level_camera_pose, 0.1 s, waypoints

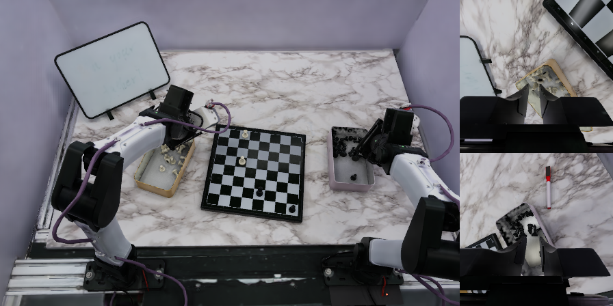R 396 875 497, 19 74 64, 82 23 -52, 32. L -154 887 543, 11 87 48, 49 37 -79, 26. Camera 953, 1 88 48, 100 -1 0
R599719374519574564582523448032 L462722386511587548549537421026

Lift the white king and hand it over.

R598719375519574565582524449032 L461724384510587548549538421026
